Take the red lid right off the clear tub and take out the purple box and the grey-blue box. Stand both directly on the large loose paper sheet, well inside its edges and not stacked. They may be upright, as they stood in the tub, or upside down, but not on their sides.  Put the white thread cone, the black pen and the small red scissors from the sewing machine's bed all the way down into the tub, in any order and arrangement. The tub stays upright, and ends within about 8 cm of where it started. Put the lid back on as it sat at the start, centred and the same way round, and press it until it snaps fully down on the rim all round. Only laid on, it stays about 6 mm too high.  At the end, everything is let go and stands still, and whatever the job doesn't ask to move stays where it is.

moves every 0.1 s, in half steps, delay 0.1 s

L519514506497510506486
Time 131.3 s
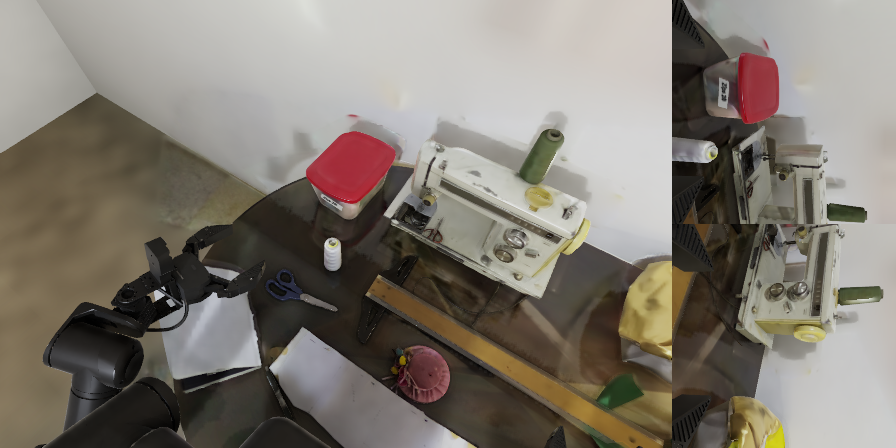C557 R602673267524528593597499476108e531690154 L458673352570524567569500428108e392693237

L539530514494518510486
L548536518493522513474
L548538515490524512480e455480579
L547536516492524511474e461476581
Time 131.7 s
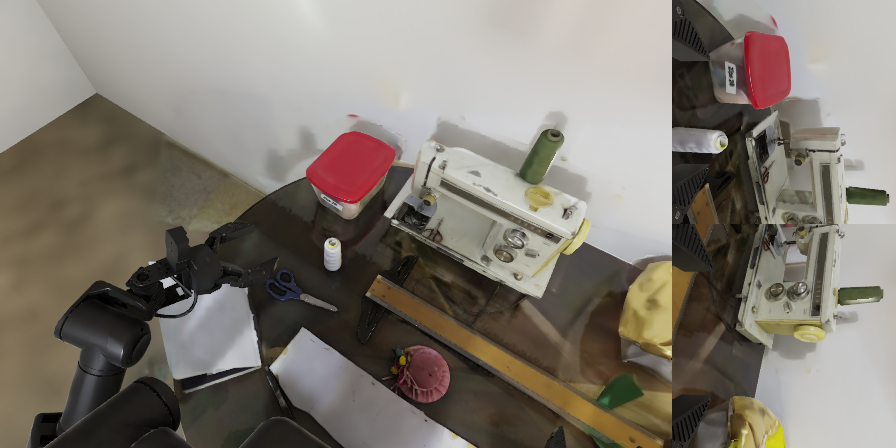C557 R602673267524528593597499476108e531690154 L465679354576532557560502420089e387692248

L545538517493522513482
L548536515493522513488
L548536515493522513495
L528524510495514507500
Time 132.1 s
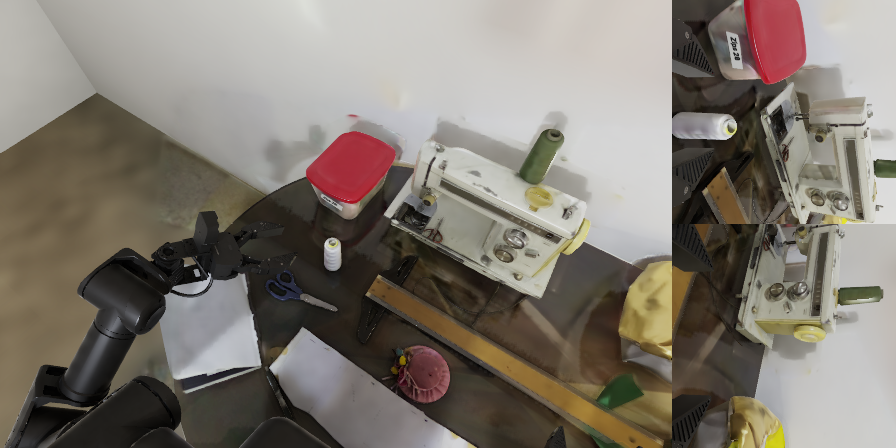C557 R602673267524528593597499476108e531690154 L475686358581541542546502411068e381687264

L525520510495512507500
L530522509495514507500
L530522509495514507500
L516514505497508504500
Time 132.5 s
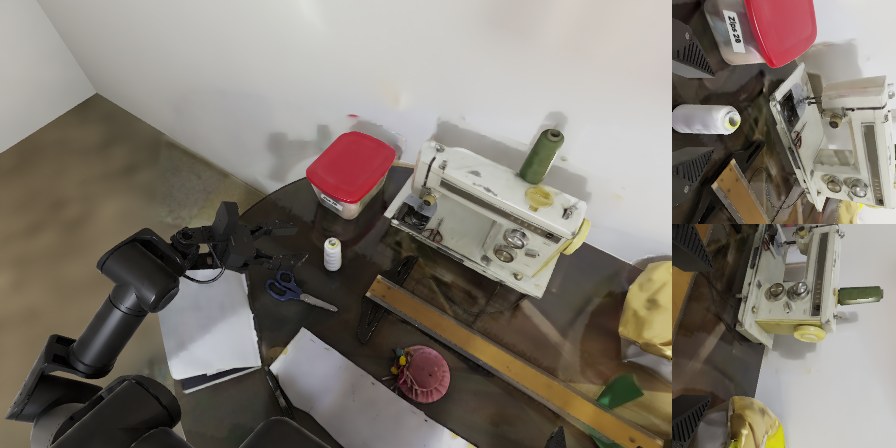C557 R602673267524528593597499476108e531690154 L480691360582547533537501407067e380683275

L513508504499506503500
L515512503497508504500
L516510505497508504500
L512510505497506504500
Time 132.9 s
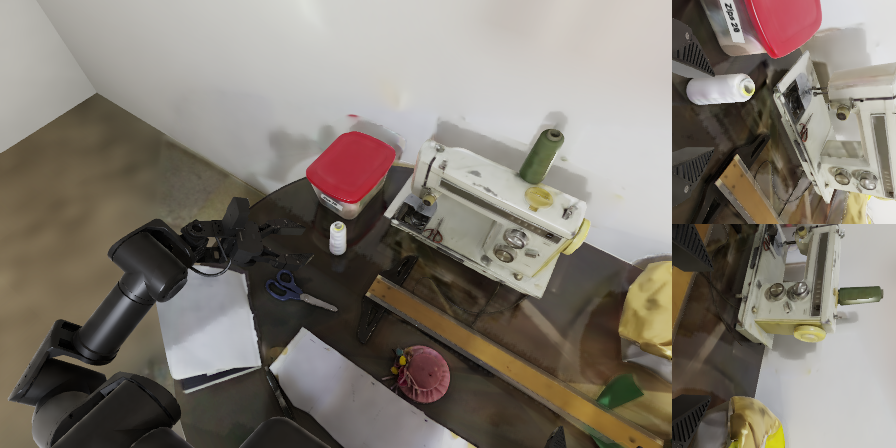C557 R602673267524528593597499476108e531690154 L483693361582550528532500405067e380681281

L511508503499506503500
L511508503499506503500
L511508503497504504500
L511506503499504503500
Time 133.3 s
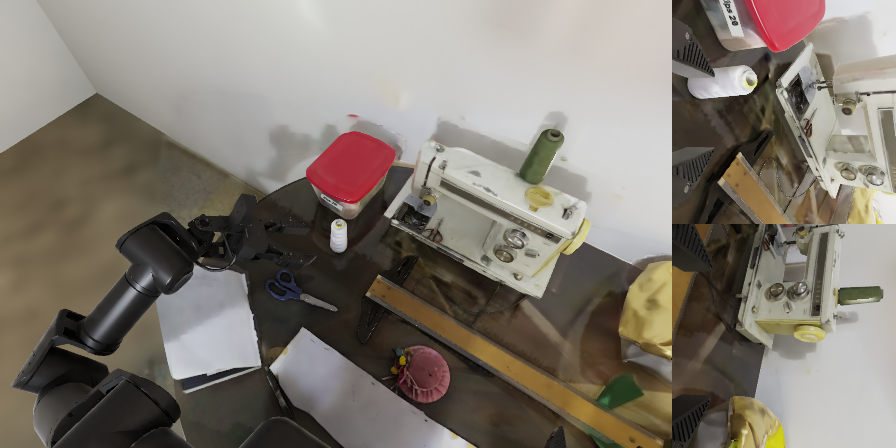C557 R602673267524528593597499476108e531690154 L485695362582552524528500404067e380680284

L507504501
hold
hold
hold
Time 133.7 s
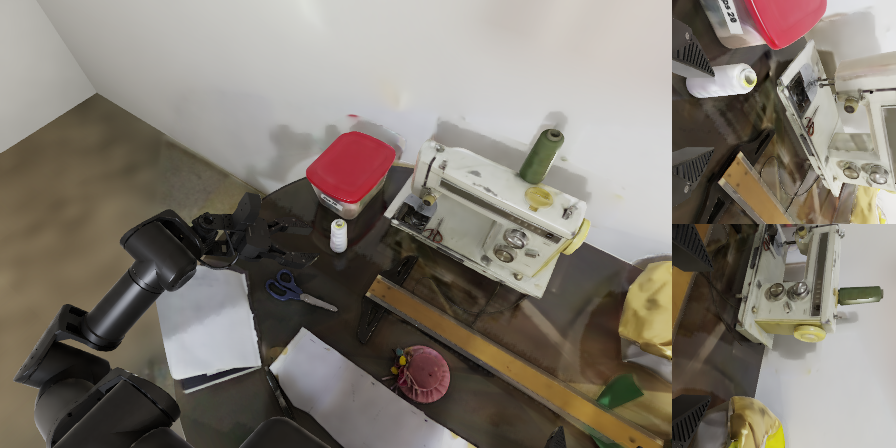C557 R602673267524528593597499476108e531690154 L486695362582553523527500404067e381679286

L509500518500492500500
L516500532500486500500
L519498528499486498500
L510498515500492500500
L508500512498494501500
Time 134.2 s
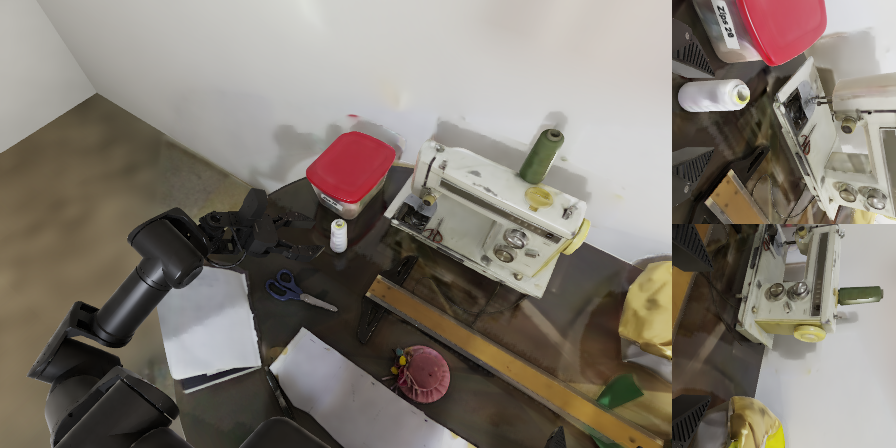C557 R602673267524528593597499476108e531690154 L489695367580553530535500406067e385681289

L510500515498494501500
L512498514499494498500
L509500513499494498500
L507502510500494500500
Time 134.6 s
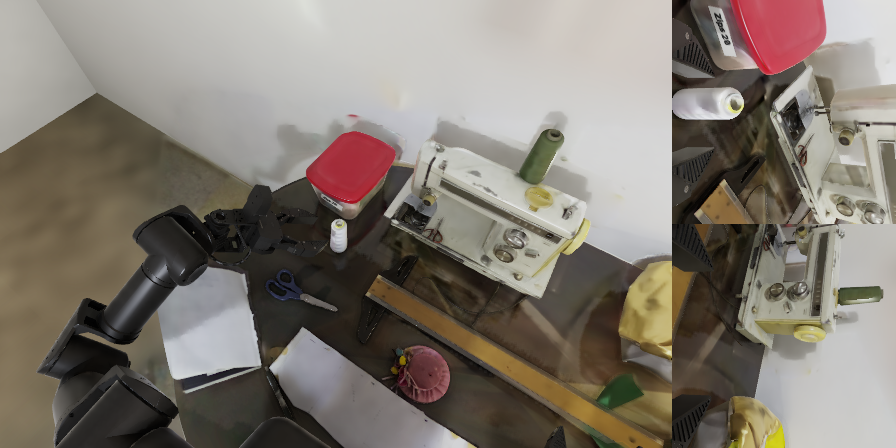C557 R602673267524528593597499476108e531690154 L490695370578553533539500408067e387682290

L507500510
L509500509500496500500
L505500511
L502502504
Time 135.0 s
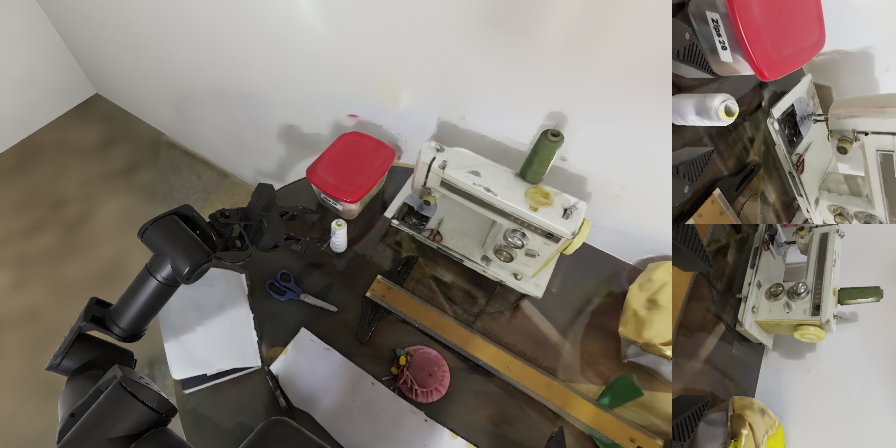C557 R602673267524528593597499476108e531690154 L492695373577553536542500409067e389683291

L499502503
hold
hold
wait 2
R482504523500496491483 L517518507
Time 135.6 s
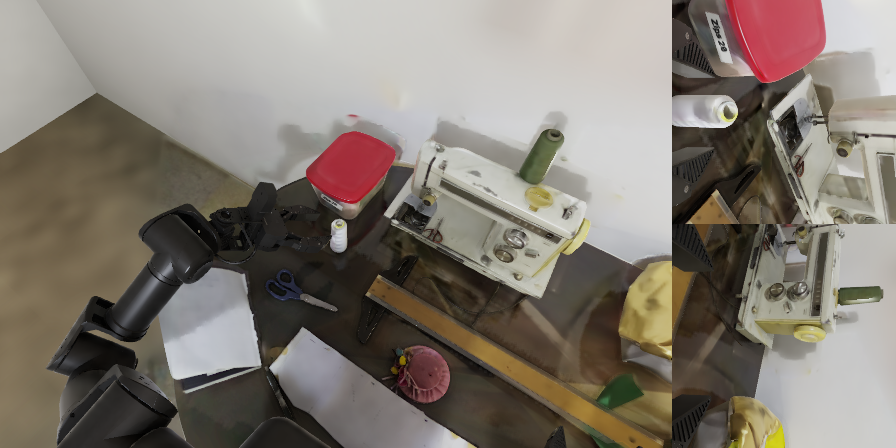C557 R602673267524528593597499476108e531689154 L492695373577553536542500409067e390683292

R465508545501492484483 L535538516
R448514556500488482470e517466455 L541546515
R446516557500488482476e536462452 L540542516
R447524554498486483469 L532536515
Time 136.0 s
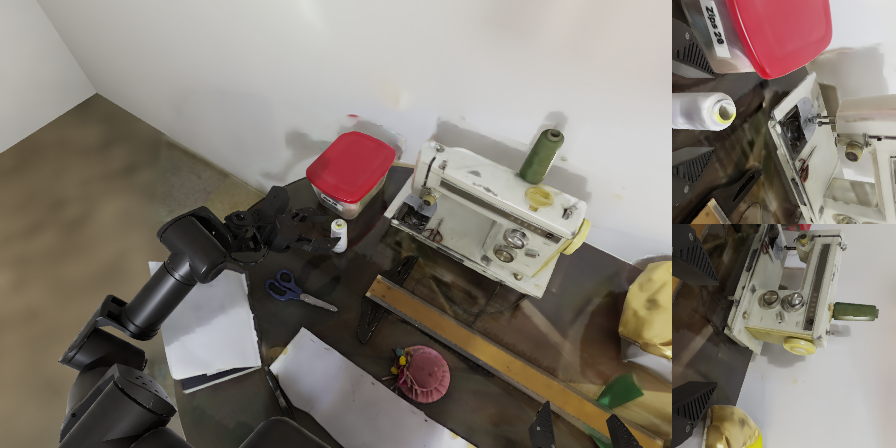C557 R596673276524524594597487479085e533686150 L498702376577553536542501409067e394685293

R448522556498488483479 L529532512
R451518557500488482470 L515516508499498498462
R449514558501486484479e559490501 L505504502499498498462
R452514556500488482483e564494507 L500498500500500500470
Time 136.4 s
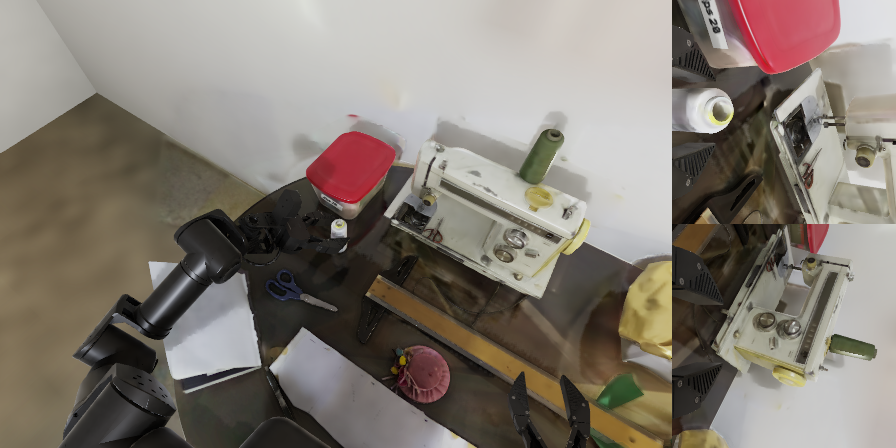C557 R587677287519521596595473487053e541683147 L502707378577553536543500410050e397687295

R450514555501488479491 L500500500500500500488
R449512558502488481500 L500500500500500500488
R451514557500488482500 L500500500500500500488
R452510556500490482500 L488476504
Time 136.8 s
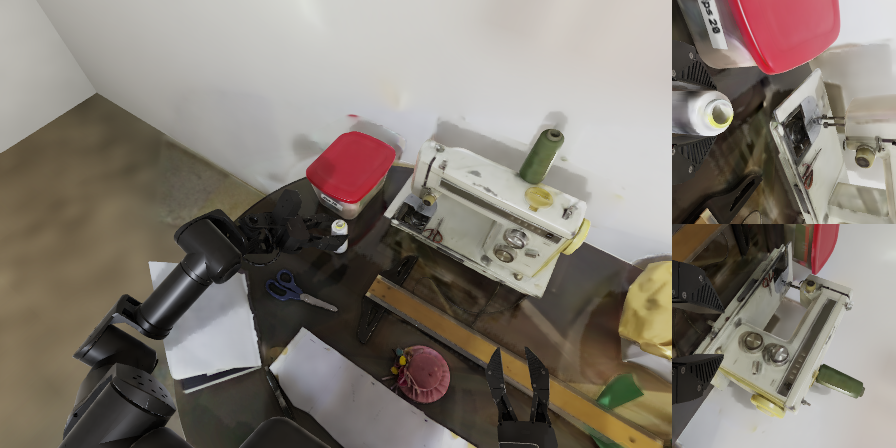C557 R578679298515518597591459493040e552683151 L502707378577553536543500410041e397686295

R452510556502490481500 L475452508
R451510557502488481500 L457452518
R453512558501488479500 L449470519
R455510557501490479500 L440492520
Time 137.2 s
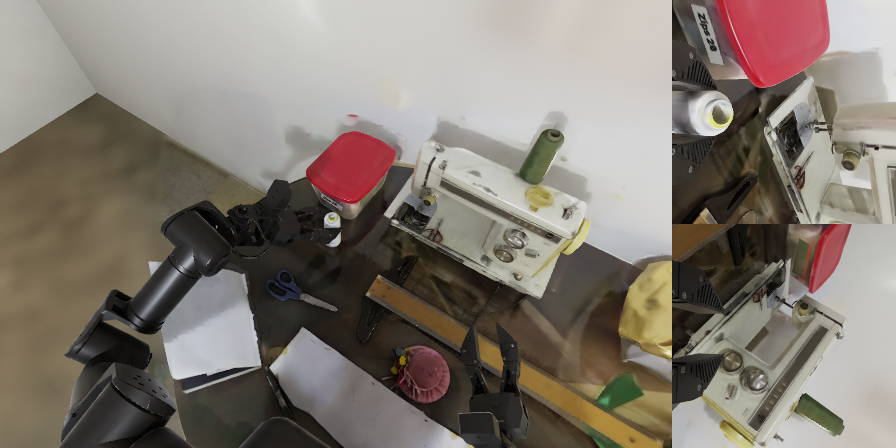C557 R569681309511516598585447499040e562686160 L497701380577553536542500409041e394684296

R455510557502490481500 L437498521
R453508558502488481500 L433502523
R455510557501488479500 L433502523
R454508555501490479500 L431504524
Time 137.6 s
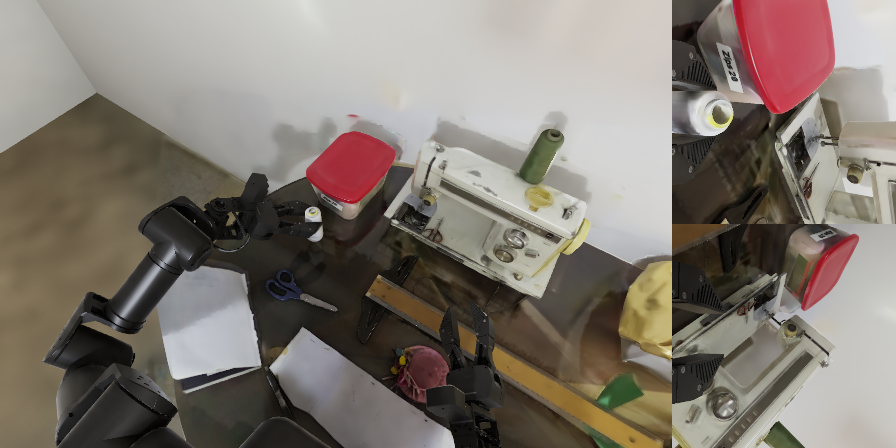C557 R561683320506514599576435504040e568689172 L485700383577553535542500409041e388680294

R454510555501490479500 L431502522
R453508558502490481500 L431502522
R455510557502490481500 L433502523
R453508558501490479500 L437508521
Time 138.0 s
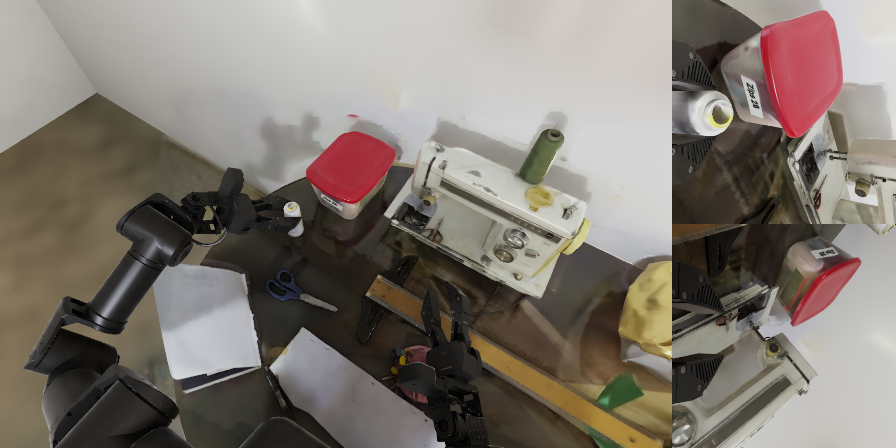C557 R552686332502513599565424509040e570691184 L471700387577553536542500409041e383677291

R455508557501490479500 L440510520
R455508557502490481500 L454518515
R455510557501490479500 L464520514
R454508555501488479500 L480524506
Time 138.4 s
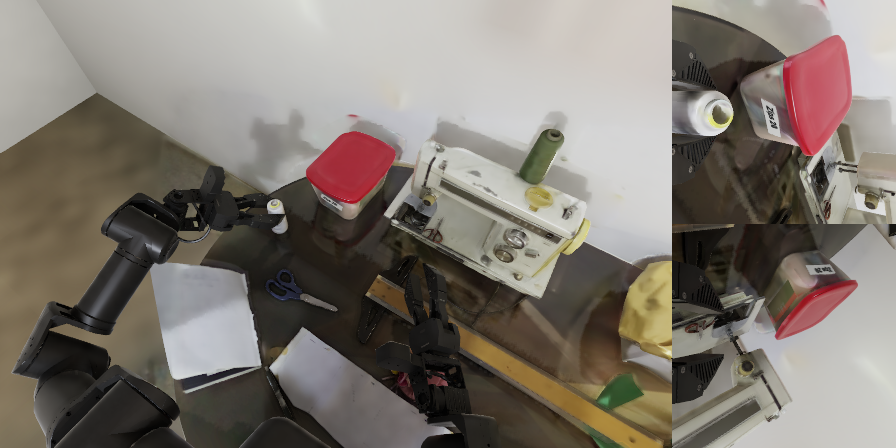C557 R543688343497513599552416512040e570692196 L461703391577553536542500409041e380676290

R454508555502488481500 L490526503
R457508556501490479500 L497518499500500500522
R455510557501490479500 L499510498498500501522
R455506557502490481500 L500502500500500500518
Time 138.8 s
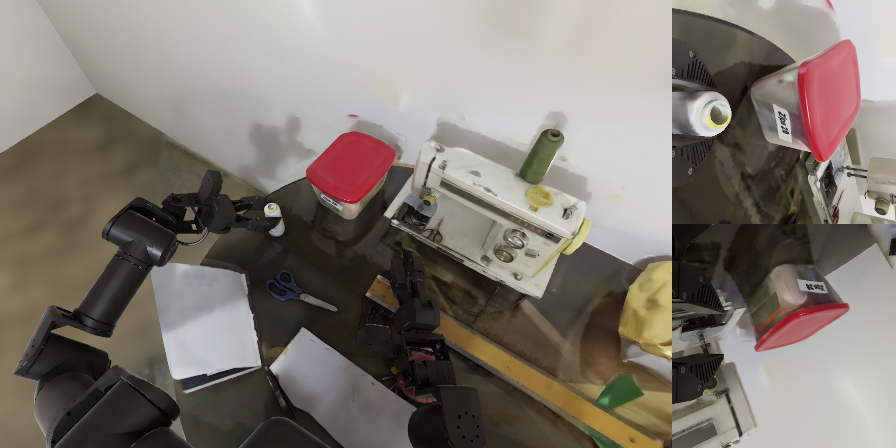C557 R534690354491513599538409515040e569692209 L459707391577553536543500410049e380677289

R457510556501492479500 L500502500500500500507
R459508555501492479500 L479480490
R458508553502490481500 L460460480
R475504535501494488500 L467466488
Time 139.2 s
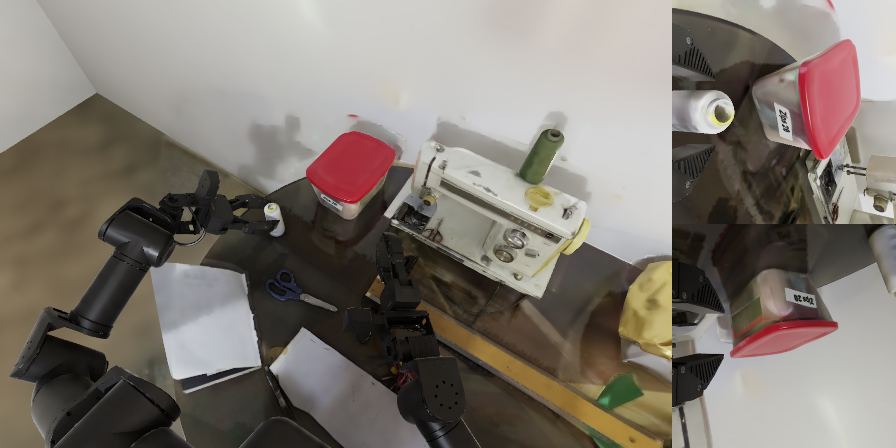C557 R526692365487514598524404517040e567690221 L457705390577553536543500410061e379676288

R475504535500494487500 L467468488
R465508545500492482500 L458460479
R473504534501494488500 L467464488
R475504531501494488500 L487486497
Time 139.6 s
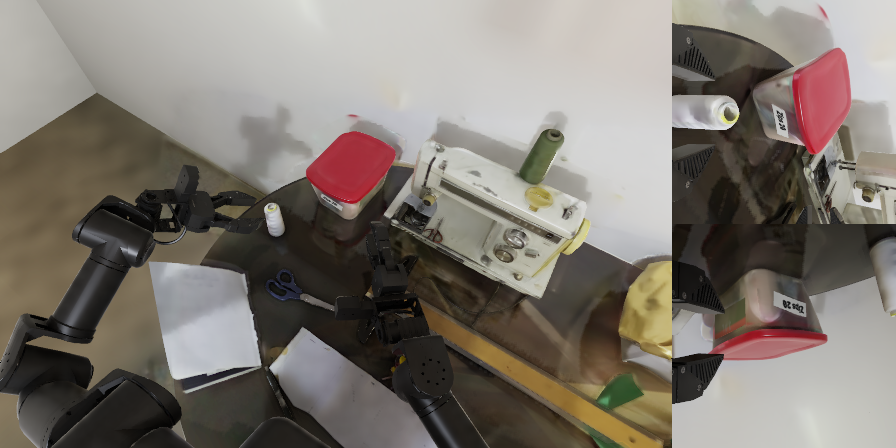C557 R520693373484515597513402517040e565687229 L449697387577553536543500410061e375674284

R474506533500494487500
R473502534501494488500
R484502522501496493500e503480528
R489502517501498493500e506480524
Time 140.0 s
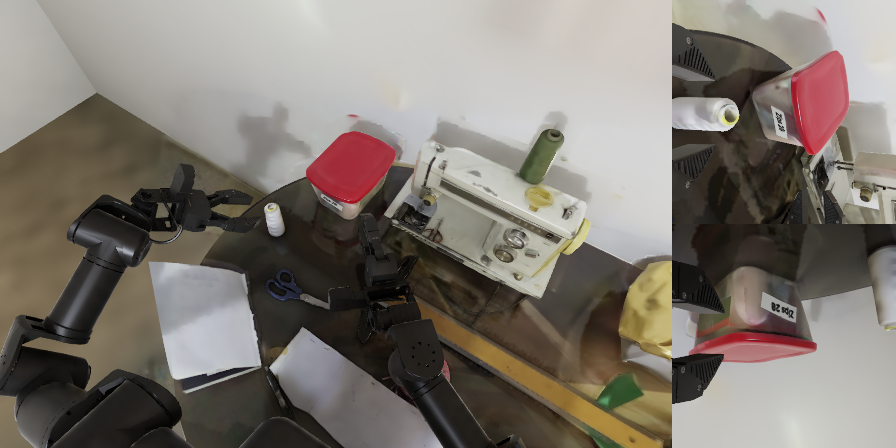C557 R515694379481516597505402518040e563685236 L449696387577553537543500410061e375673284

R489502517501498493500
R486502516501496493500
R488502515502496495500
R491500514
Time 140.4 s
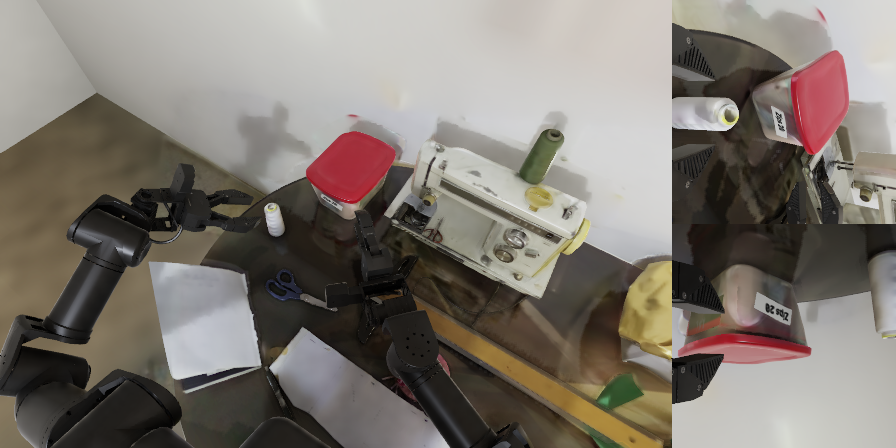C557 R513695382480517596500402517040e563682240 L449696386577553536543500410061e375673284

R492502511500498496500
R491500509e505484518
R492500511500498496500e505482518
R494500510
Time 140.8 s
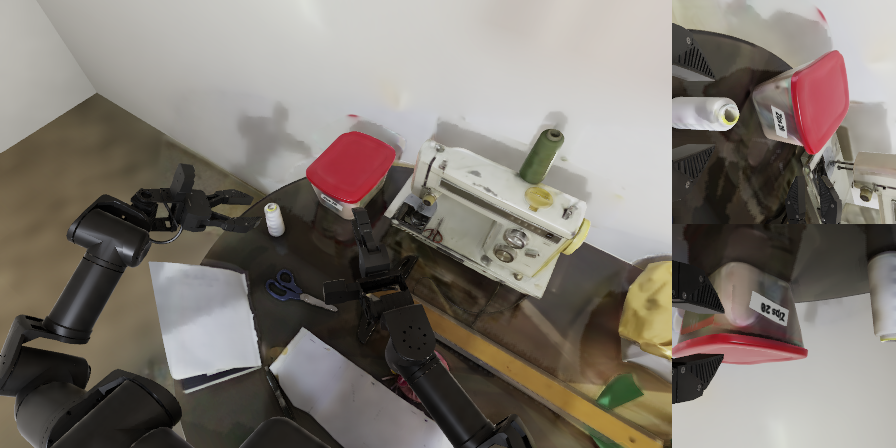C557 R511695384479517596498402517040e562680243 L449696386577553536543500410061e375673284

R496500505
R496500502
hold
hold
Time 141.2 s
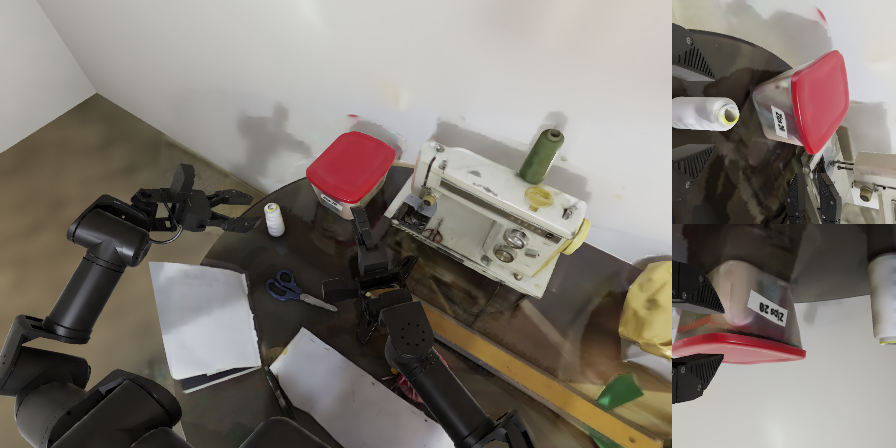C557 R510696385479517596497402517040e562679244 L449696386577553536543500410061e375674283

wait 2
R496500518 L512492476505498502474
R491502534 L524484451510498502474
R491502539 L532484441513498503460
R493502535 L532488445513498503467
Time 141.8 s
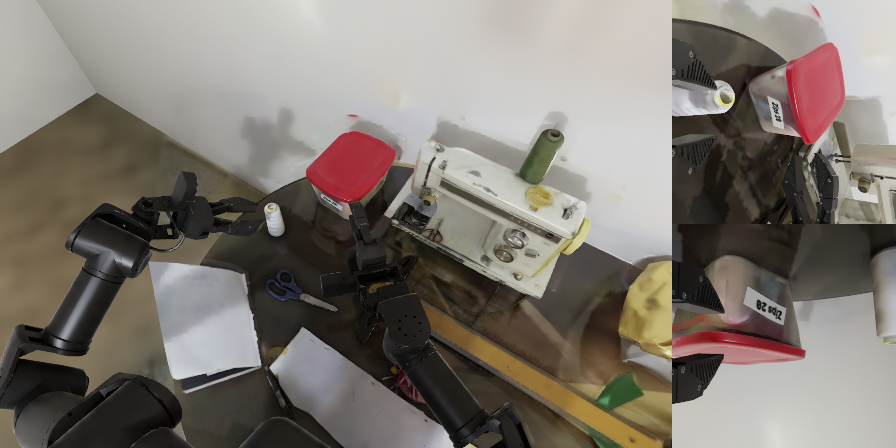C557 R509696389478517596497401517040e559677247 L452695380576552540544504410038e374676278

R497504529 L540498455514498502468
R496504527 L542508465514496502480
R497502515499502498460e496480518 L552524471513498503491
R500500504499502498460e505484511 L559534479513500503500
